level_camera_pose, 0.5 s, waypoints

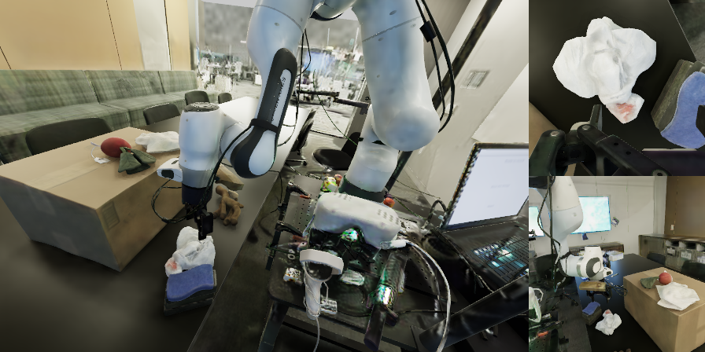R -136 443 385, -6 100 -5, 63 0 -77, 87. Camera 627, 8 52 85, 99 -15 0
R466611346494600495563500423087

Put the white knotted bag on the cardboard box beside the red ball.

R462623354488598487575500434088
